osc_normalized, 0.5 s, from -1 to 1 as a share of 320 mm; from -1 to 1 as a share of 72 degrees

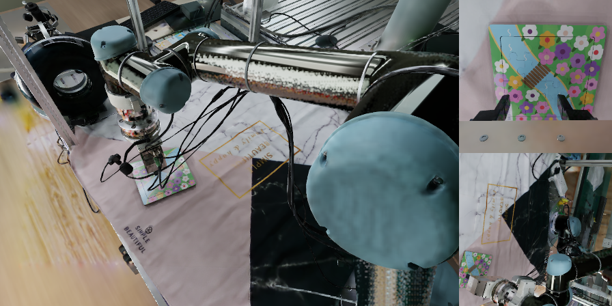R 598 245 41, -2 1 -100, -98 20 2, 60. Camera 128 376 696, 46 -39 -80, -63 -78 3

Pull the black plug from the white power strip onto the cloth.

[-0.001, -0.378, 0.054, -0.007, -0.002, -0.307, -0.09]
